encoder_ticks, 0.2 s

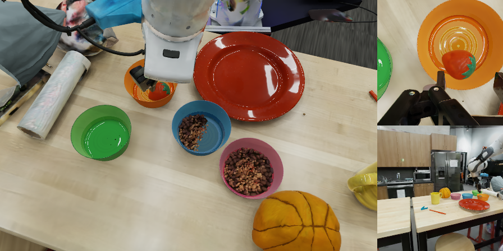R joints -4 -2 -16 -125 -15 114 -55, 443 -221 90, -21 -18 -96, -67 74 0, 58. Camera 779 -169 540, -45 0 -89, 0 100 0
2002,2021,1863,628,1875,3349,1425,58

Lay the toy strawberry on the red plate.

2001,2026,1863,629,1875,3353,1425,58
